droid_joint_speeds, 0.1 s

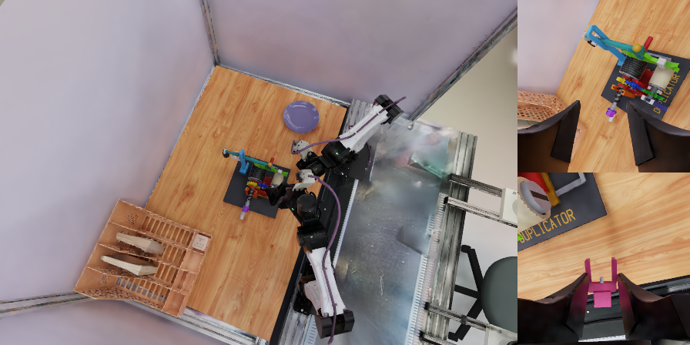R joints 59 68 48 -56 25 76, 154 -137 98, 48 -3 -88, -32 -94 -14, 39. L joints -58 68 66 -21 -16 31, 249 26 293, 70 -60 -38, -69 -45 -56, 57. Camera 214 303 1349, 10 -28 -95, -94 -34 0

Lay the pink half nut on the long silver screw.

[-0.35, 0.26, 0.41, 0.03, -0.58, 0.06, 1.00, 0.00, 0.00, 0.00, 0.00, 0.00, 0.00, 0.32]
